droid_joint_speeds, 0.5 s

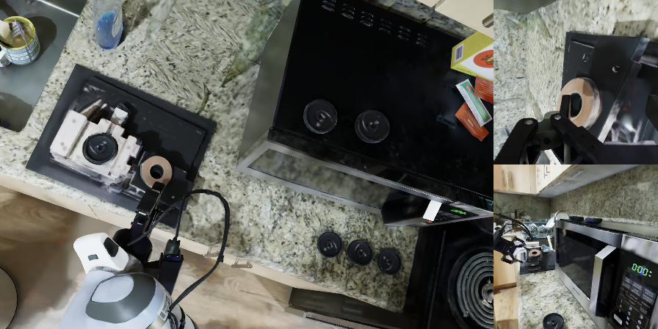R joints 27 13 0 -133 -101 135 43, 587 159 79, 77 -38 -51, -52 10 -85, 75. Camera 452 208 1006, 21 -25 -95, -5 -97 24

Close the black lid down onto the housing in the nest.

[-0.03, 0.06, -0.01, 0.04, -0.06, 0.04, 0.03, 0.35]
